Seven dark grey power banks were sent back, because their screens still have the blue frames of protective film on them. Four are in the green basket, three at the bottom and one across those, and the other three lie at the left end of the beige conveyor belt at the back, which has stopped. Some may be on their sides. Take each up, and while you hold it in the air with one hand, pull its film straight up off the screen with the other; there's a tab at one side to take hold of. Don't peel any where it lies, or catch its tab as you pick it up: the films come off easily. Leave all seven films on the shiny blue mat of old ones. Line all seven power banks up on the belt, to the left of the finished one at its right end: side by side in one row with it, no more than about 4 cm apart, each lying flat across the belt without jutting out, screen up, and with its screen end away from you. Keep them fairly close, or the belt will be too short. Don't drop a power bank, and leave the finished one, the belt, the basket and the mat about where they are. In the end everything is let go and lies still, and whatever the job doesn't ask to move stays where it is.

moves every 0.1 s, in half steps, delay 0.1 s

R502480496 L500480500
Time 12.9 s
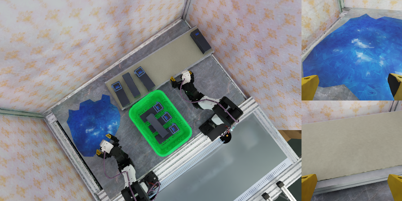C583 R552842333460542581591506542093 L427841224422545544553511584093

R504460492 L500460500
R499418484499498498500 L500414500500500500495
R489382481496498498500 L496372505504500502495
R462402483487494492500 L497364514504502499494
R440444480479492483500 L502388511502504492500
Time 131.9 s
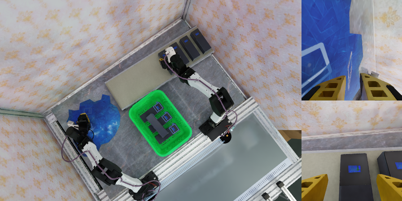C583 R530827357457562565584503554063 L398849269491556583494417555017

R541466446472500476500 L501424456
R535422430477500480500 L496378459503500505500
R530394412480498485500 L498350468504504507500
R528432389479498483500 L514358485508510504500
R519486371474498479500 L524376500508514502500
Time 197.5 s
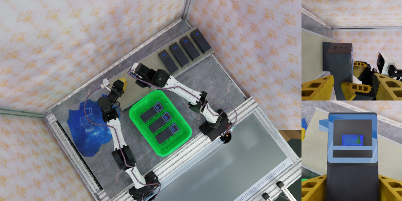C583 R492807320460589523552501585055 L469801317556502583504400500051

R498504501 L511514517493498497500
R498504501 L505514514495498496500
R498504501 L502512511
R498504501 L500514510
R498504501 L500514510
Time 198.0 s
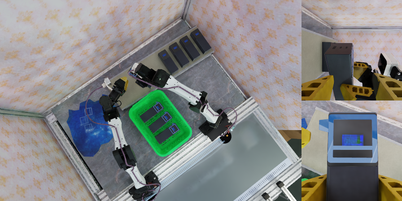C583 R492807320460589523552501585055 L470801318556503583504400501051

R498504501 L500514510
R498504501 L501512509
R498504501 L503506505
R498504501
R498504501
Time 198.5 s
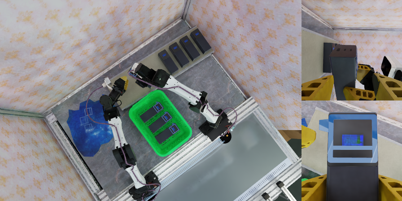C583 R492807320460589523552501585055 L470803319556504583503400502051

R498504501
R498504501
R498504501
R498504501
R498504501 L503496508
L507494514
L508494516
L510504515
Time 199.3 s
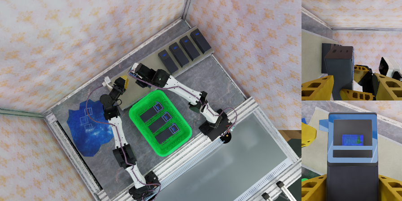C583 R492807320461589523552501585055 L471801320556503583503400501051

L510510515
L508512516
L508512516
L507510514
L509508513
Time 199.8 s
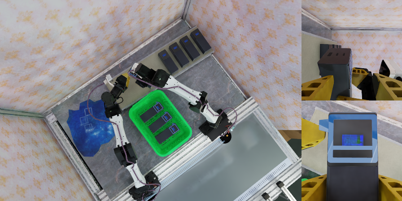C583 R492808320461589523552501585055 L473801323556503583503400501051

L504508509
L502508506
L499508503
L499510503
L499508503
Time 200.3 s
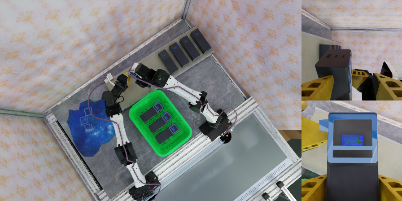C583 R492808321460589523552501585055 L473801324556503583503400502051

L499508503
L500506500
L500504500
hold
hold
L502502499500500500460
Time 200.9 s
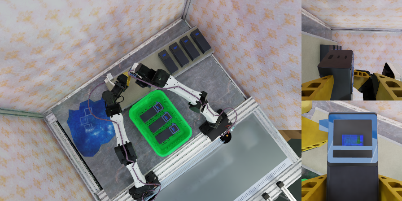C583 R492808321460589523552501585055 L473802324556504583503400502051

L502502499500500500460
L500502500500500500467
L502502499498500501487
hold
hold
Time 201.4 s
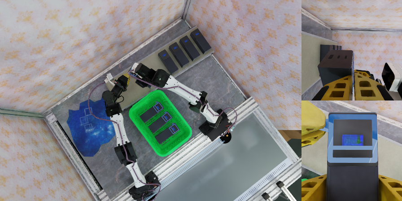C583 R492808321460589523552502585055 L473802325556504583503400502001

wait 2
L500488500
L502474499
L500458500
L500444500
L501438497
L501432497509502503500
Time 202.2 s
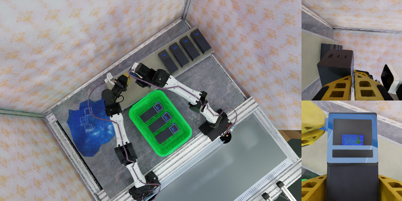C583 R492808321460589523553502585055 L473801325555508583501400509001

L501434497513502505500
L502436496516502506500
L502440496516502506500
R503502498 L502440496519502506500
R503502498 L502442496519502506500
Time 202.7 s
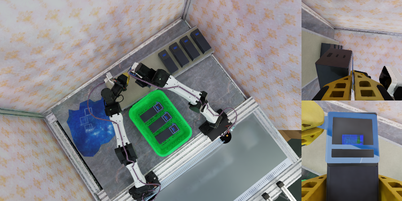C583 R492807321459588523552502585055 L473800325555509583500401511001

L502442496519502506500
L502442496516502506500
L502446496516502506500
L503466493509502503500
L503490493
L503498493
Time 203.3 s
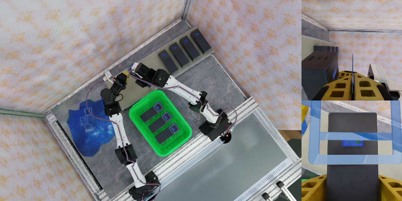C583 R492808321460589523552502585055 L473793326555504584503400503001

L503500493
L503500493
L501500494
hold
L499504498
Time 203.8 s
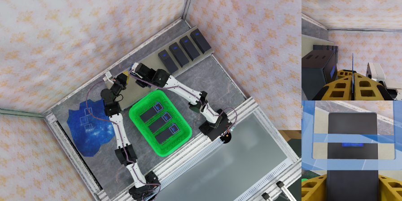C583 R492808321460589523552502585055 L473792325556504583503400502001

L499508498
L498508501
L498506501
hold
hold
